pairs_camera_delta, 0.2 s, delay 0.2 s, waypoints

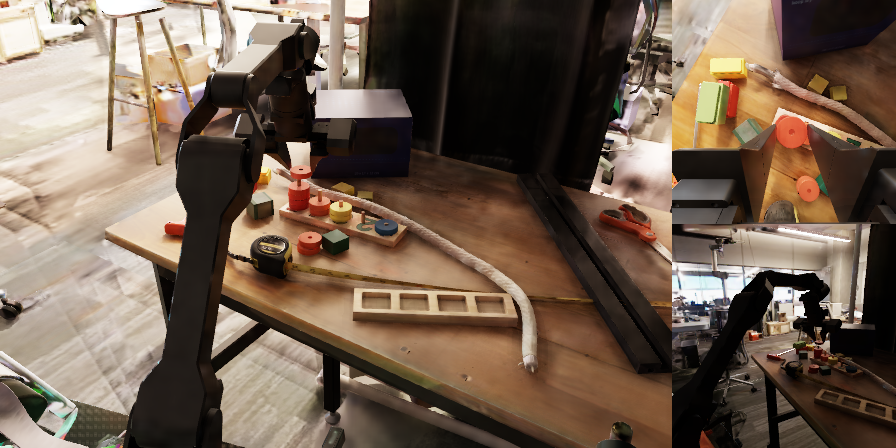R -59 -97 1030, 6 59 81, 99 7 -13, 33. Camera 519, 0 -87 -50

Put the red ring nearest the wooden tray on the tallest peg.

position x=-6 y=-2 z=+4 rotation rx=+0.1 ry=+0.1 rz=+0.2 grip=-6
